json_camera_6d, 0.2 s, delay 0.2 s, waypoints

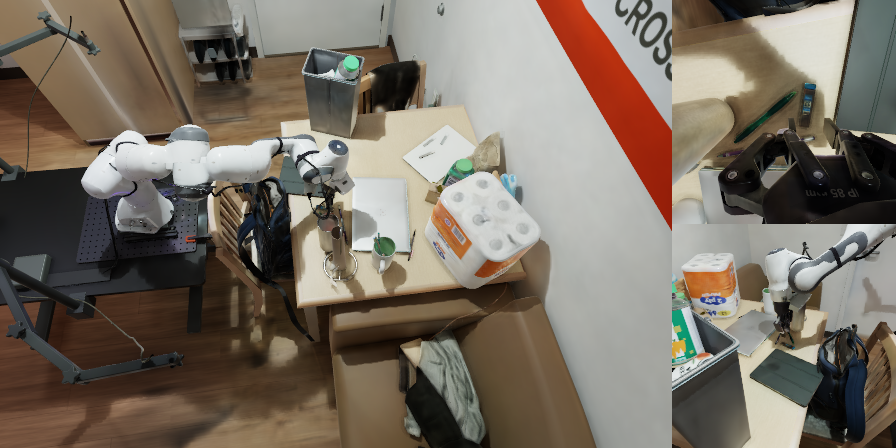R -33 -93 1659, -12 47 88, 4 -88 47, 40. Camera 1504, 1 -46 -89
{"arm": {"position": [-0.033, -0.093, 1.659], "rotation": [-0.992, -0.088, -0.085, 0.037, -0.880, 0.474], "gripper": 0.040}}

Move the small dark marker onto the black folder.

{"arm": {"position": [-0.029, -0.087, 1.680], "rotation": [-0.975, -0.202, -0.095, 0.137, -0.877, 0.461], "gripper": 0.040}}
